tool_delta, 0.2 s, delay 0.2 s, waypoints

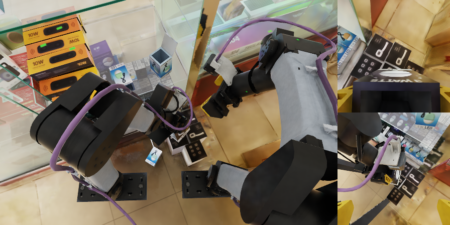R 129 481 237, -56 81 16, 49 17 85, 93. L 42 678 234, 51 82 26, 72 -25 -65, 71. Camera 1116, 1 94 35, 100 -1 0

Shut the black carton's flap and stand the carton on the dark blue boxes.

R470463571535510457500 L507525425454516539497
